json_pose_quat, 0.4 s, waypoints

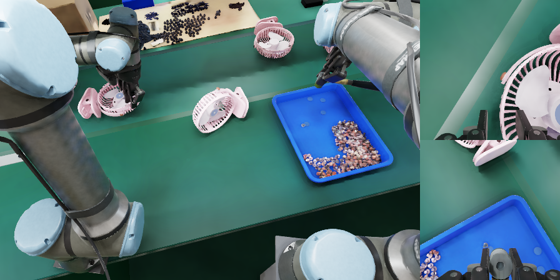R 493 -330 213, 5 34 -94, 99 -15 0, 24. L 476 294 74, -20 22 -96, 62 78 5, 32. Camera -90 -110 776, 52 12 -85, 12 -99 -6
{"right": {"position": [0.493, -0.330, 0.213], "rotation": [0.115, -0.746, -0.643, -0.130], "gripper": 0.024}, "left": {"position": [0.476, 0.294, 0.074], "rotation": [0.131, -0.321, -0.935, -0.070], "gripper": 0.032}}

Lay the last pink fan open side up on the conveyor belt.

{"right": {"rotation": [0.114, -0.746, -0.643, -0.130], "gripper": 0.000}, "left": {"position": [0.467, 0.262, 0.122], "rotation": [0.130, -0.362, -0.919, -0.090]}}
